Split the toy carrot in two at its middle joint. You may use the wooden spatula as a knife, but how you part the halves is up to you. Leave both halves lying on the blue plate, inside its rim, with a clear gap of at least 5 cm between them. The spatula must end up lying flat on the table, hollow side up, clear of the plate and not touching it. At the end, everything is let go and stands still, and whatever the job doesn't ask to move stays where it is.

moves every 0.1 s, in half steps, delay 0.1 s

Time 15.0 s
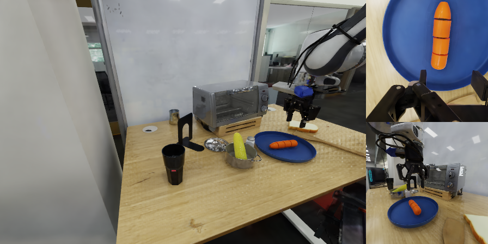C525 R620575395503600501484500599064e644444299

R482498488498504505500
R482498488498504505500
R484496489
R490496491
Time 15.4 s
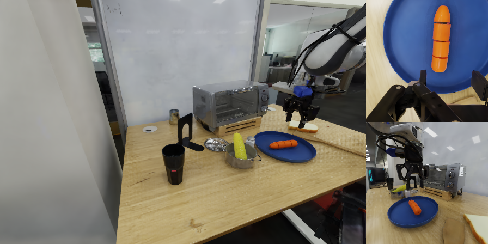C525 R619575394501600501485500599064e644443299

R498498495
hold
hold
hold
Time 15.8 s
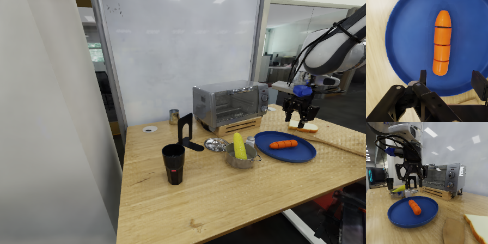C525 R618575393500600500486500599064e643444299

hold
R501530502
R499560503
R497568503
R493588510
R491594515
R491584515
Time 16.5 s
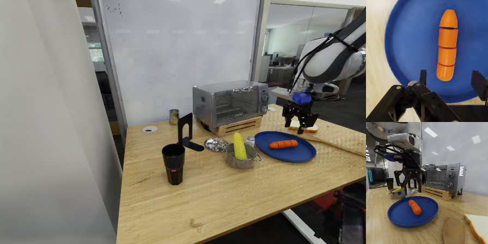C525 R618584392500600500486500599064e642445303

R491578515
R491568515
R491558515
R491550515
